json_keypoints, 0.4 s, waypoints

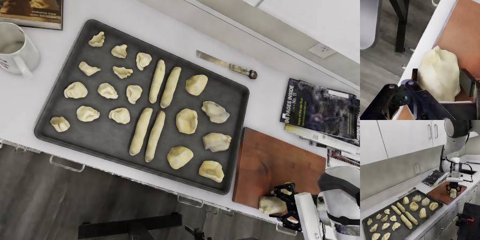R 297 -336 37, -3 31 -95, 99 10 0, 61. Camera 449 200 724, 19 -32 -93, -7 -95 32
{"arm": {"points": [300.7, -372.4, 151.3, 256.1, -339.9, 37.2, 337.0, -331.4, 37.0]}}

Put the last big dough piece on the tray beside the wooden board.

{"arm": {"points": [300.5, -371.5, 152.7, 282.0, -336.5, 38.4, 312.1, -333.3, 38.5]}}
